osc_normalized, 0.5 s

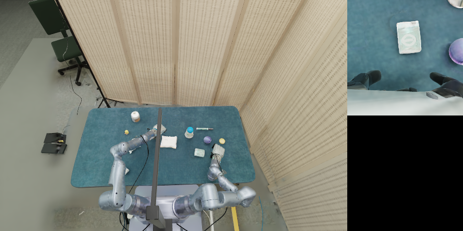R 382 -345 96, 12 40 -91, 96 -30 0, 73, tips -16 89 122, -32 150 129, -32 79 85, -47 75 75, -63 69 70. L 541 55 71, -11 19 -98, 65 -73 -21, 96, tips 5 73 131, 21 157 136, 27 73 101, 42 71 88, 56 65 74. Camera -137 -44 1399, 55 -1 -84, 0 -100 1

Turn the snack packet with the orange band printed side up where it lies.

[0.000, 0.000, 0.000, 0.000, 0.000, 0.000, -0.58, 0.000, 0.000, 0.000, 0.000, 0.000, 0.000, 0.000, 0.000, 0.000, 0.000, 0.000, 0.000, 0.000, 0.000, 0.000, 0.004, -0.002, -0.142, -0.001, -0.003, 0.000, -0.96, 0.000, 0.000, 0.000, 0.000, 0.000, 0.000, 0.000, 0.000, 0.000, 0.000, 0.000, 0.000, 0.000, 0.000, 0.000]
